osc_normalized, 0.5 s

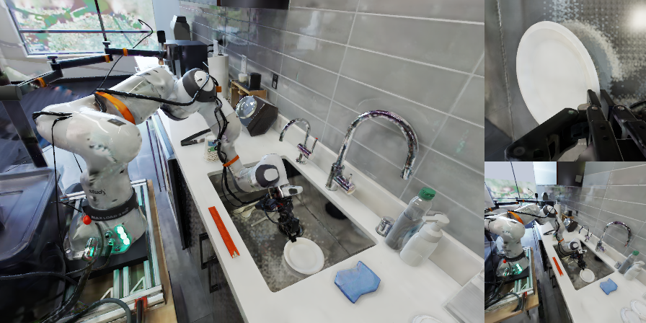R 579 -116 29, 3 -67 -74, -3 74 -67, 8. Camera 127 -585 811, 34 75 -57, 92 -38 5

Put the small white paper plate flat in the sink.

[-0.002, 0.001, 0.003, 0.000, 0.000, 0.000, 0.48]
